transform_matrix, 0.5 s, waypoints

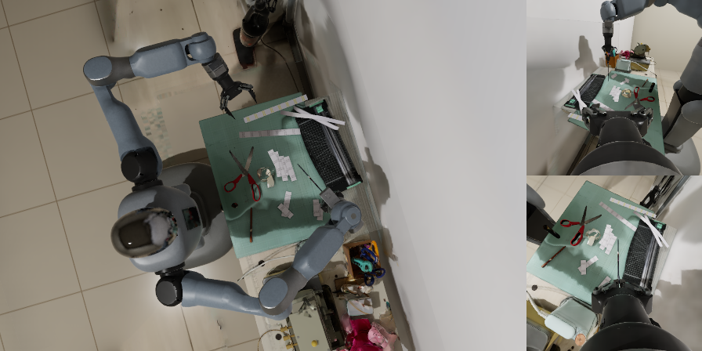R 589 -65 148, -5 22 -97, 90 43 5, 4. L 382 326 194, 28 -77 -58, -94 -35 0, 100. Camera 394 23 1987, -1 3 -100, 96 -28 -2
right matrix: -0.432 0.901 -0.049 0.589 0.874 0.431 0.224 -0.065 0.223 0.054 -0.973 0.148; gripper: 0.004
left matrix: 0.199 -0.938 0.283 0.382 -0.540 -0.345 -0.767 0.326 0.818 0.000 -0.576 0.194; gripper: 0.100

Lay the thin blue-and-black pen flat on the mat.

right matrix: -0.262 0.958 -0.117 0.579 0.836 0.286 0.468 -0.035 0.482 0.025 -0.876 0.075; gripper: 0.000
left matrix: 0.199 -0.938 0.282 0.382 -0.541 -0.345 -0.767 0.326 0.817 0.000 -0.576 0.193; gripper: 0.101
